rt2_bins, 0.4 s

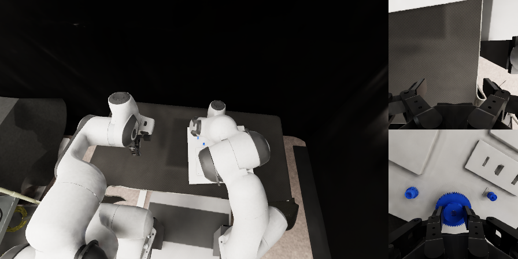R 573 -88 64, 9 1 -100, -59 80 -5, 31. L 327 250 316, -2 -1 -100, -100 0 2, 85. Camera -81 -23 1156, 53 4 -85, 10 -100 2

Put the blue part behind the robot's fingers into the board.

0 127 128 128 128 129 128 255 128 128 128 128 128 128 0
